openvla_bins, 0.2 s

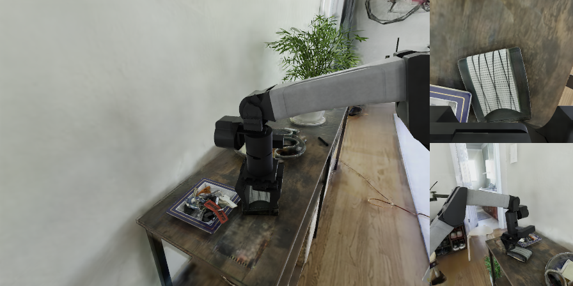R 105 157 509, 16 82 55, 93 6 -36, 51. Camera 393, -7 -90 -43

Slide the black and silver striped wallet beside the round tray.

130 126 133 130 125 125 177
